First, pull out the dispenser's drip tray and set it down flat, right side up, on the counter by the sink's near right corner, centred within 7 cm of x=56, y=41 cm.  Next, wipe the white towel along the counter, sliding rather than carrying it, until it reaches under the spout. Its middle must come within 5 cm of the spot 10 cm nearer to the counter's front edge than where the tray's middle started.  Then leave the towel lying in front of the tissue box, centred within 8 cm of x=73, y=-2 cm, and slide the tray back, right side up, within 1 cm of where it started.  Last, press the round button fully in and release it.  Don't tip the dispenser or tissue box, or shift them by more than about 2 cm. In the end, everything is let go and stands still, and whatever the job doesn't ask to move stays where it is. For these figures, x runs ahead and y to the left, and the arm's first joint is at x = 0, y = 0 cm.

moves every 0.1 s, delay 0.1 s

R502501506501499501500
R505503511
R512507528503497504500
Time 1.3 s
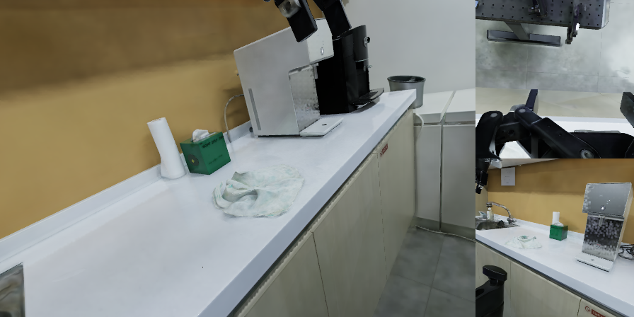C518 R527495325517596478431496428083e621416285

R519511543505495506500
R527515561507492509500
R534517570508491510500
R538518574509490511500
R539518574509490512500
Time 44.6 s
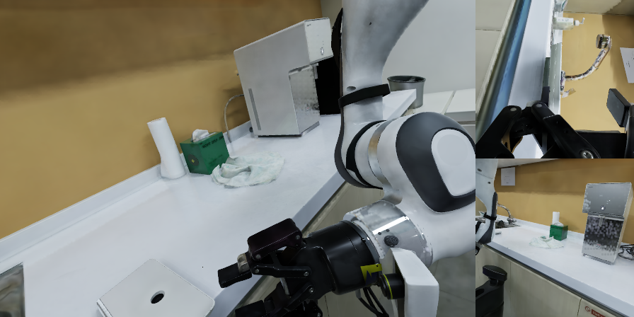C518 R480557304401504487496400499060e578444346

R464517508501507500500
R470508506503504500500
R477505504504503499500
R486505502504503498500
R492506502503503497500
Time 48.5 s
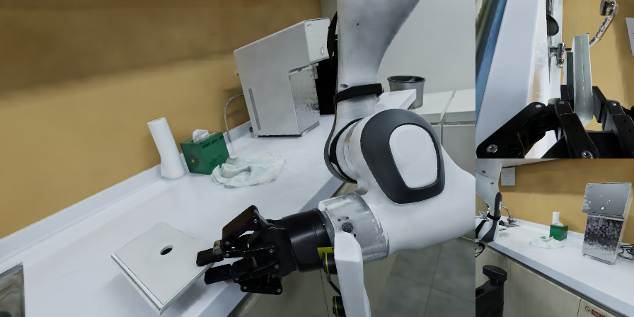C518 R474552319400504500496400500025e583443348

R549467557500505501490
R549470553500505502490
R550473551500507502490
R551474551500508503490e521468459
R553476551500511504490e518473463
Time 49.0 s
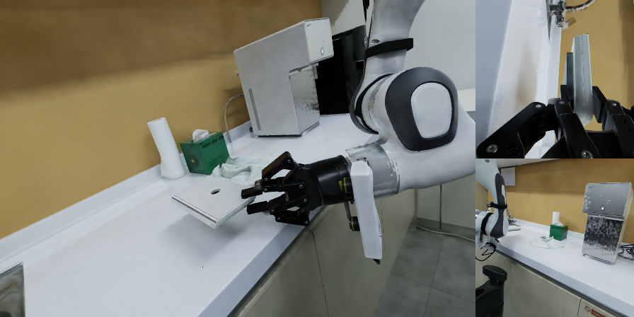C518 R492547346401507512493400500025e598431341

R553477550500512504490
R553478549500514505490
R553479549500514505490
R554481550500515505490
R554482551500515505490
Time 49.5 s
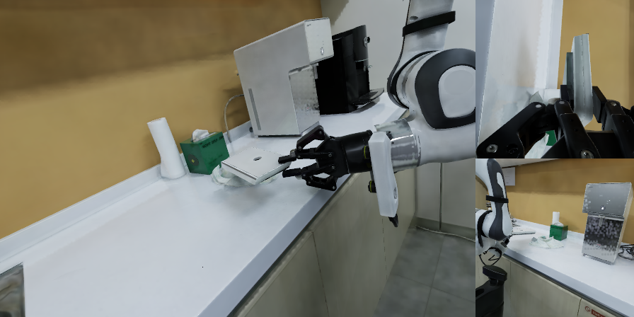C518 R513546369406508533492400501025e604426335

R553482552500515505490
R552482552501515505490
R551483550501515505490
R551485549501516505490
R552488549502517506490
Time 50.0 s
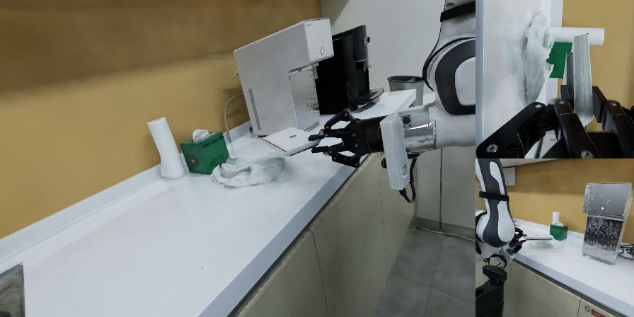C518 R536546392417508555492400503025e611425334

R553491550502518506490
R555495550502520505490e514506510
R556500550501521505490e514509515
R557505547502522505490
R558508545502522505490
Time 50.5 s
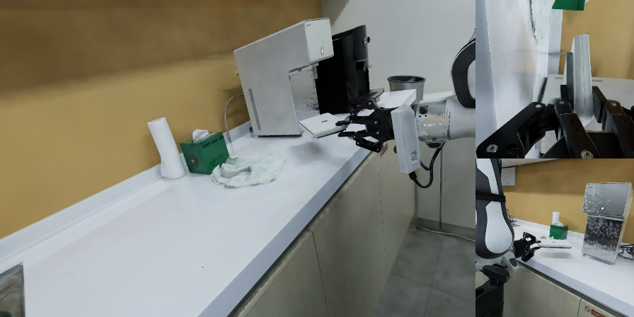C518 R561547410434508574493400504025e617426336

R561512543503523505490
R563515543503523504490
R561517541504523503490
R558517539504522502490
R538517529504516502490
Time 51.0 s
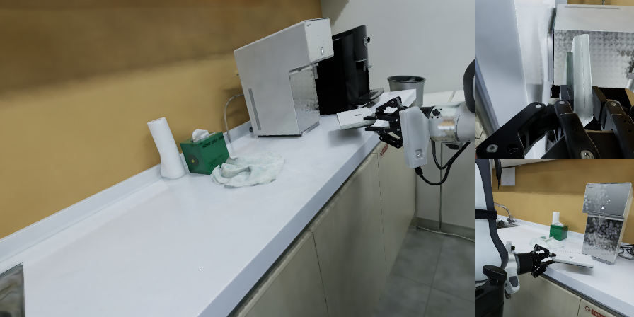C518 R587553424458507591497400506025e624431343

R520516520504510502490
R505515512504505501490
R498514508504502501490
R495512507504501501490e520523518
R494510506504501501490e521522516
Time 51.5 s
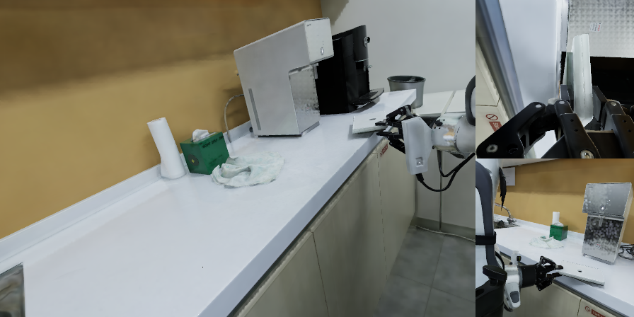C518 R596560429468507595497400507025e629438350

R493505506505500502490
R493503504504500502490
R492502503503499502490
R492501502
R492501501
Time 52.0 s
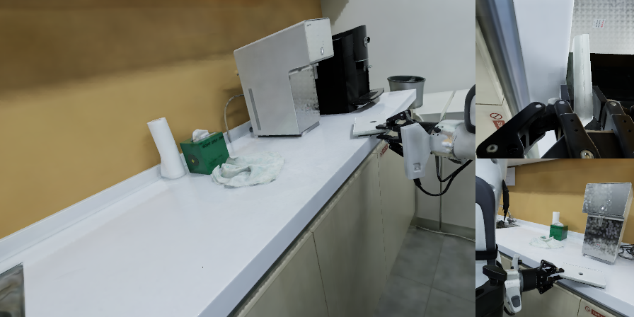C518 R597564430470505595498400505025e632442353

R492501501
R491501501
R492500501
R493500500
R496500499
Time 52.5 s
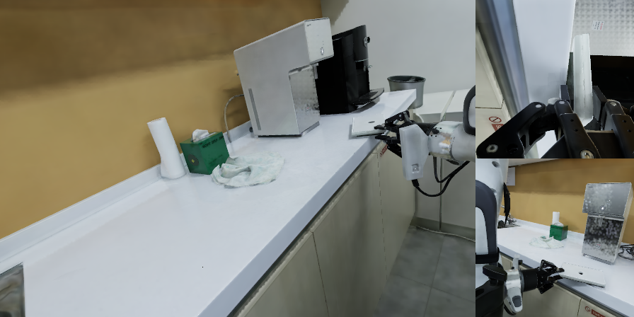C518 R595564431469504595498400503025e634443354

R497500499
hold
hold
hold
R500500499499500500535
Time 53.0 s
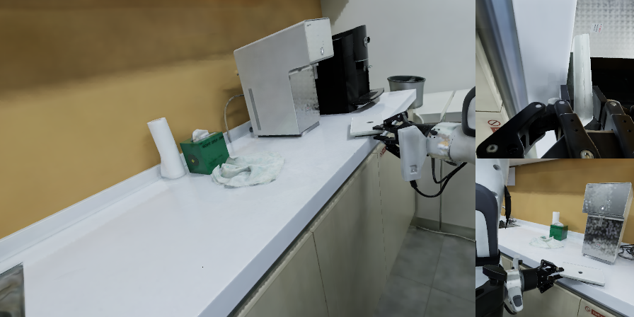C518 R594564431469503595499400503025e634444355

R500500499499500500535
R500500499499500500535
R501499500500500500527
R501498500500500500518
R501497501500500500509
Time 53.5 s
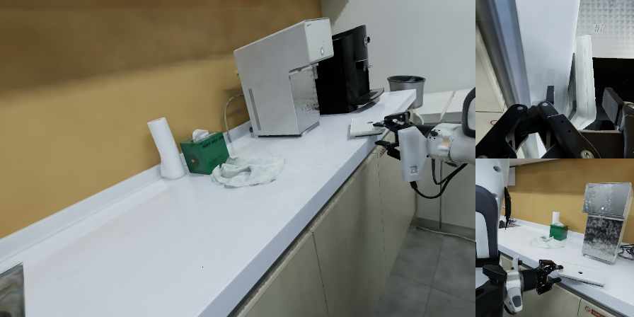C518 R594564430469503595499400503056e635445355

R501497501
R501497501
R501497501
R501497501
R501497501
R501498500
hold
R502500494495500499500
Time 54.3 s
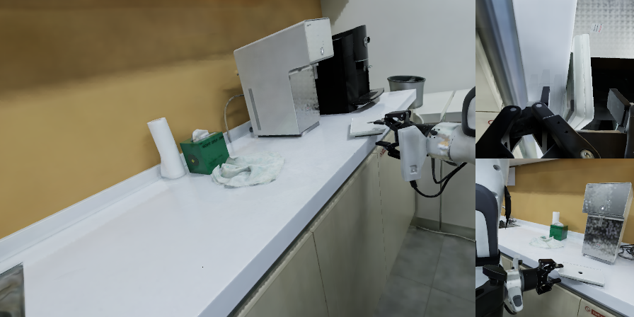C518 R594564431469503595499400503061e634444354

R504502488490500497500
R508500478481500493523
R513496469474500489523
R517487475477494480520
R521477484483488473511
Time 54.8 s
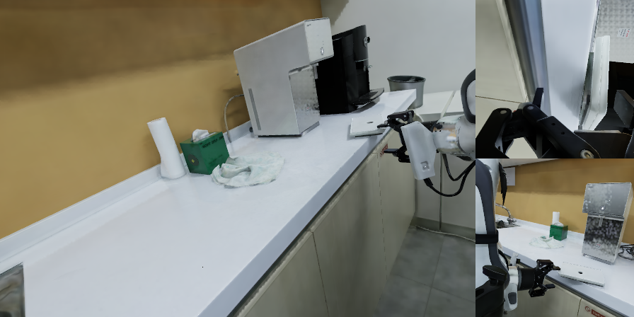C518 R596568426468525591488403522077e630436347

R522474495490483469500
R519476502494478466500
R517484508499475465500
R515491511501473465500
R512499513505471467500
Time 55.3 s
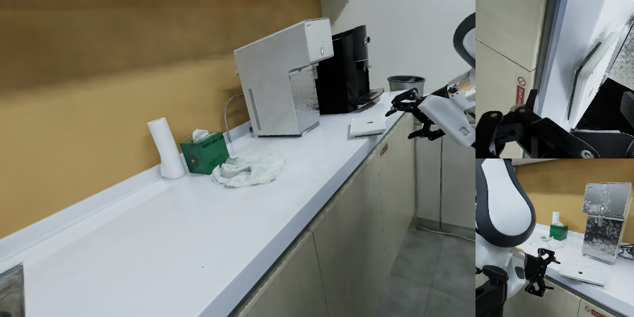C518 R605560424464551578445421526083e621422328

R510505514507470468500
R508511514511468470500
R507516515513467471500
R505522515515465473500
R504526516516464475500
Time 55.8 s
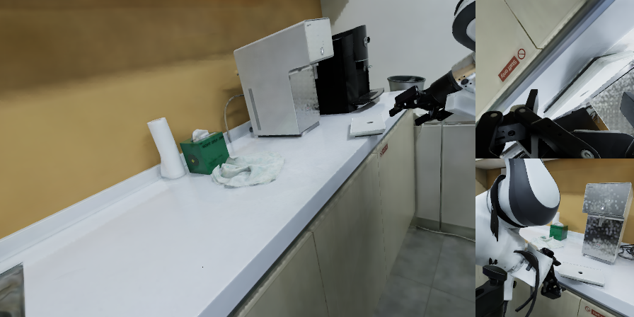C518 R611558427459558570414450491083e621422328

R502527517517463476500
R501527518519463477500
R500526518518465480500
R499524516516468482500
R496521514513475487500
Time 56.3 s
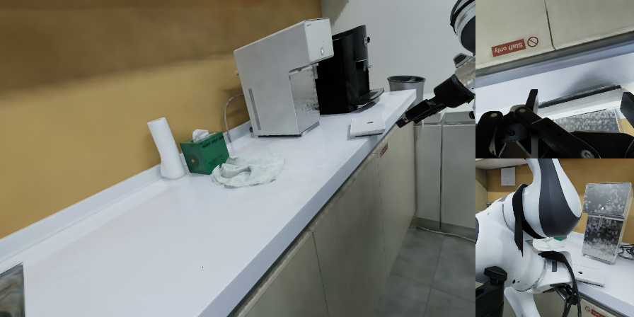C518 R615564431450561562417486446083e626426335

R494517511510481492500
R492514508506487497500
R491511505504491499500
R491509504502494501500
R490508503502495502500
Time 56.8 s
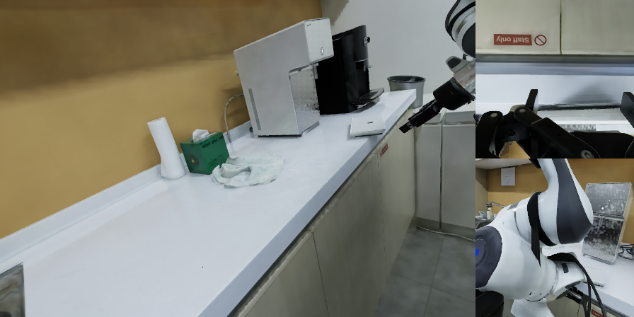C518 R616567433447562558426500433083e628429339

R491508503501496502500
R491509503501496503500
R493508502501497502500
R495507502
R498504501
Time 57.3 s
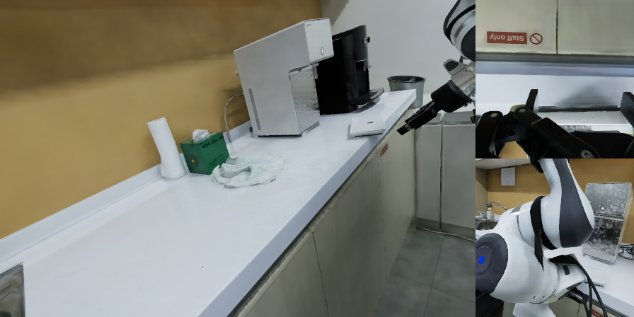C518 R614568433444561557429500430083e628430340

hold
R500498501
R500497500
R500497500
R500498499
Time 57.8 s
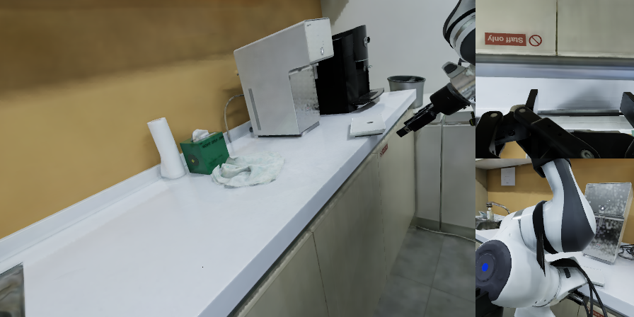C518 R613569434444560557429500429083e629431342

R500498499
R500498499
R500498499
R500498499
R500498499
R498498501
R496498503
R490498508
R485499514
R481497520
R480497524
R480497525498503500500
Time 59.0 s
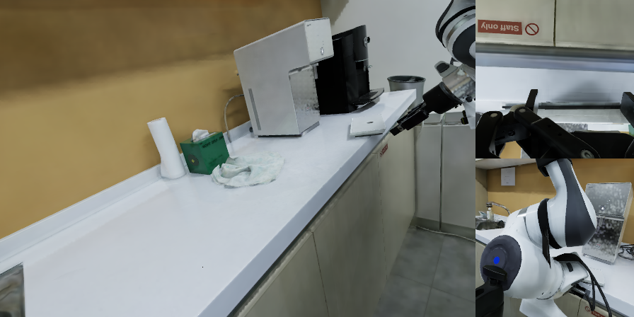C518 R609567437442559556431501428083e627431342

R481497525497503500500
R481498526497504500500
R481499528497504500500
R478503531497504500500
R475506534497504500500
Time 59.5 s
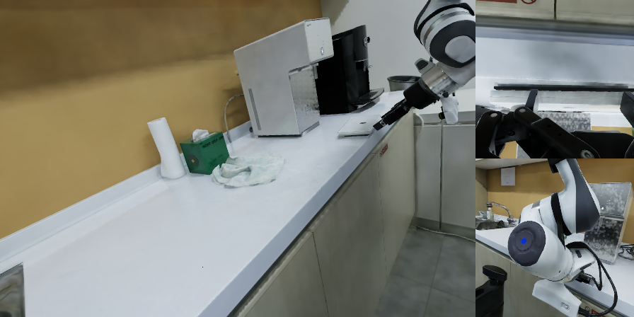C518 R601563445442559556431501427083e624431343

R472510536497504500500e486517524
R471512537497504500500e485520526
R471514538497504500500
R472514538497504499500
R474514539497504499500
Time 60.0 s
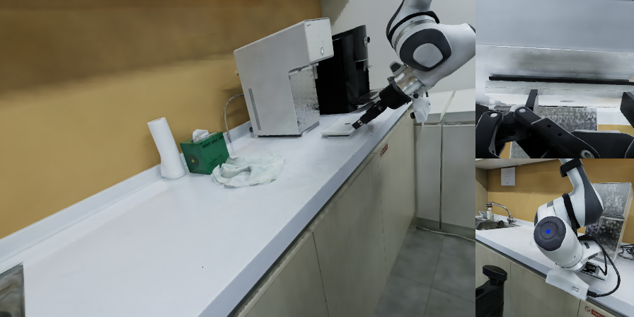C518 R589562455441558556431501427083e619434348

R475514538497504500500
R480514533498504500500
R484514528498504500500
R489514523497504500500
R491513520497504500500
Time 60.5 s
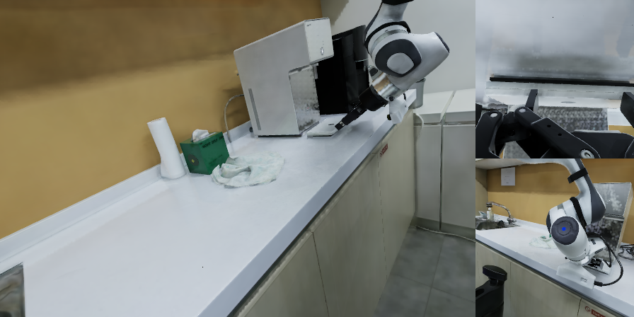C518 R579562465441558556432502427083e615439354

R494512516497504500500
R496512513497504499500
R498512509497504499500
R500512507497504499500
R501511505497503500500
